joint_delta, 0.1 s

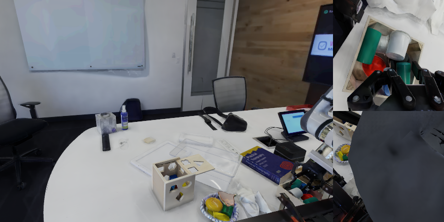R joints -58 41 22 -141 50 164 -30, 335 -152 67, 15 45 -88, 85 40 35, 41. Camera -147 609 661, 90 -28 -35, -29 -96 3

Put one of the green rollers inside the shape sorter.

R499496500497501499500460
